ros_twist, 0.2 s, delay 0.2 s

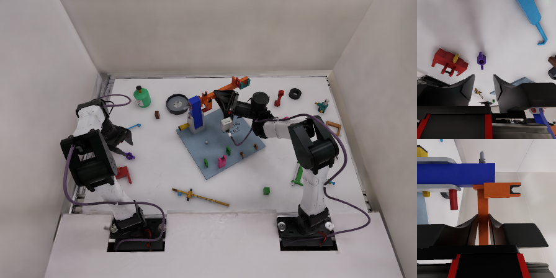R 464 14 196, 30 95 0, 0 0 100, 24. L 301 383 74, 2 -1 -100, 91 -40 3, 50. Camera -169 41 950, 50 1 -87, -1 -100 -1

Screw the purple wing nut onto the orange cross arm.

right_twist: {linear: {x: 0.000, y: 0.000, z: -0.002}, angular: {x: 0.00, y: 0.00, z: 0.00}}
right_gripper: {position: 0.000}
left_twist: {linear: {x: 0.004, y: 0.000, z: -0.001}, angular: {x: 0.00, y: 0.00, z: 0.00}}
left_gripper: {position: 0.052}
